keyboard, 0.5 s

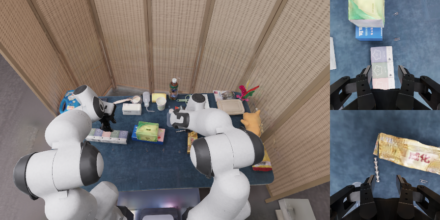R 158 1086 601, -7 100 4, 12 5 -99, 40. L -291 1005 562, 26 97 -3, -14 1 -99, 48. Camera 1199, 2 83 56, 100 -2 0

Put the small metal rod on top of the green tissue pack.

R> a2 f19 w9 k1 j1 L> x1
